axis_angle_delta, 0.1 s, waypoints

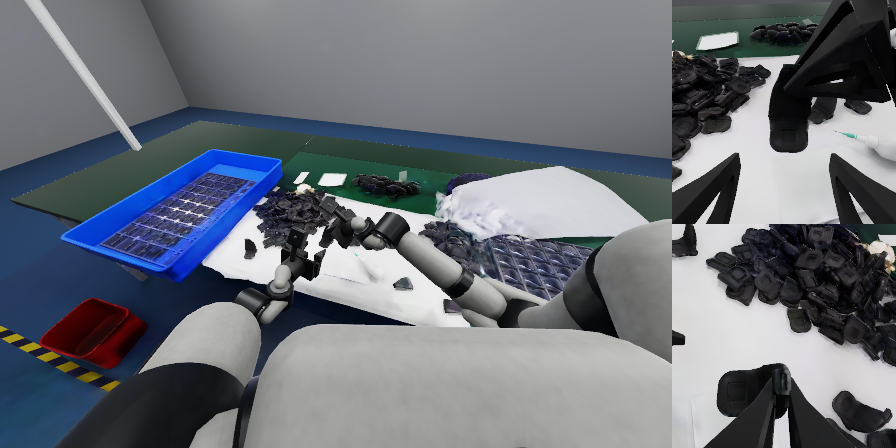R 499 86 135, 50 59 -63, 84 -49 21, 8. L 435 132 121, 85 -43 -29, -45 -89 1, 62. Base. Camera 64 62 595, 71 1 -70, 2 -100 0

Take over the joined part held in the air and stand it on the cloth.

right position: 0.0 -0.1 -0.1; rotation: -0.37 0.50 -0.78 0.3; gripper: 0.0
left position: -0.1 -0.7 0.4; rotation: 0.20 -0.85 -0.49 1.2; gripper: 6.3
base: 0.0 0.0 -0.1
